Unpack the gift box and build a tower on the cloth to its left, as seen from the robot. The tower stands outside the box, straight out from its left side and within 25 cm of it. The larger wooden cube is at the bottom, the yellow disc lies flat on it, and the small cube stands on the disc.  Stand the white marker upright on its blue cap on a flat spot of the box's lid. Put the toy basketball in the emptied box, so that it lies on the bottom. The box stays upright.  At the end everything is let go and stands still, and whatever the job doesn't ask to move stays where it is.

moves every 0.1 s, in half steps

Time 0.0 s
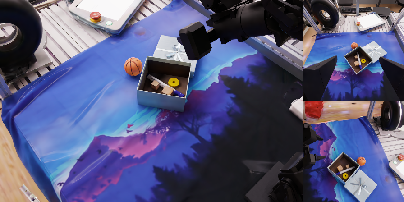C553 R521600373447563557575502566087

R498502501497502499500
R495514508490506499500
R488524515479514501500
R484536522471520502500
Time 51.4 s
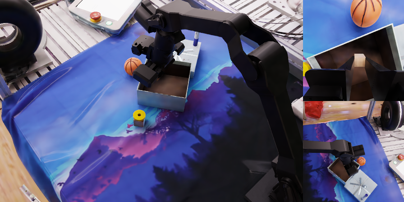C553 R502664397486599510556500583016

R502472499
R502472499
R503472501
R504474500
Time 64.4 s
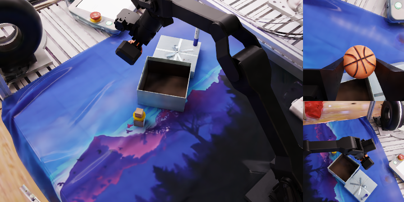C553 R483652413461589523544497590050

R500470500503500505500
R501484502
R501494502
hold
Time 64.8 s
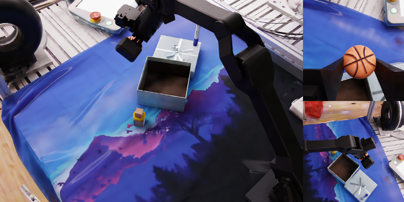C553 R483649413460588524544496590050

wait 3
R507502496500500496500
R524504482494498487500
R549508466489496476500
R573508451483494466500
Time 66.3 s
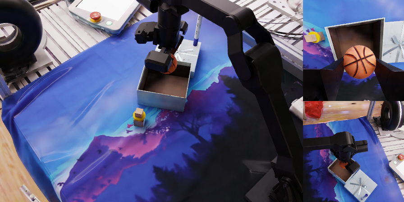C553 R510648394500600500534500594050

hold
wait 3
R500512500
R500524500
R500530500
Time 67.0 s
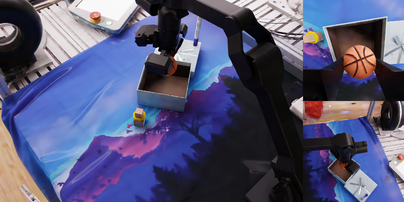C553 R510650394500600500534500594050

R500528500
R500528500
R500528500
R501530502
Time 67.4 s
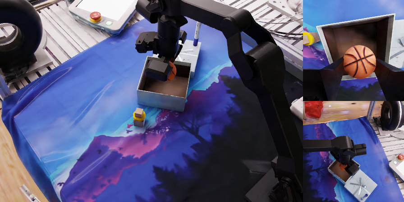C553 R510657394500600500534500594050

R498526501
R500516500
R500514500
R500520500
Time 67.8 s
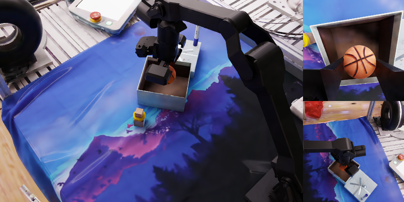C553 R510660394500600500534500594050

R500518500
R500516500
R500516500
R500516500
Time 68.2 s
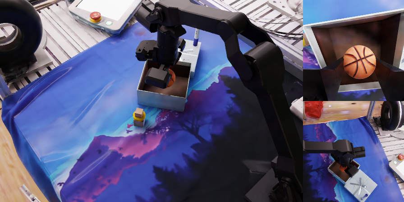C553 R510664394500600500534500594050

R500514500
R500514500
R500512500
R500510500
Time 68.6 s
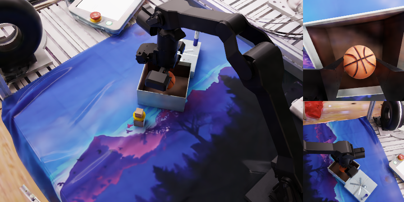C553 R510666393500600500534500594050

R500510500
R501510502
R503510501
R501510502
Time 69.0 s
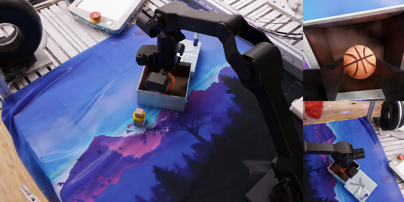C553 R510668394500600500534500594050

R500510500
R500510500
R500510500
R500510500
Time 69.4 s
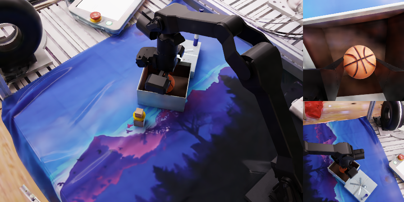C553 R510670394500600500534500594050

R500510500
R500506500
hold
hold
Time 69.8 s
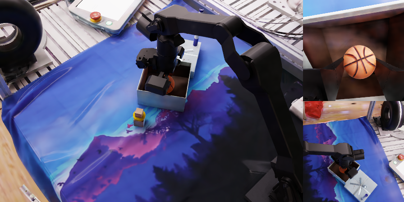C553 R510671394500600500534500594050

hold
hold
R500502500499500498524
R500500500499500498524
R501494502500500500512
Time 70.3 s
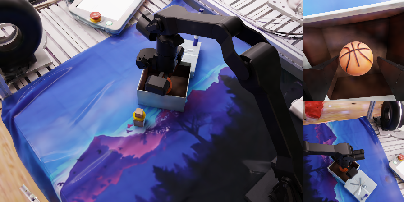C553 R510671394501600500534500594077

R500490500
R500482500
R500476500
R500472500
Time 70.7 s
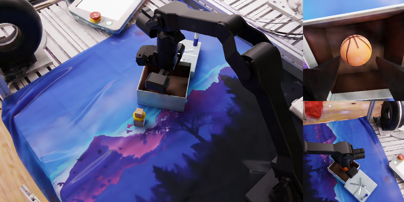C553 R510667394501600500534500594072

R500472500
R500472500
R500470500
R498472501
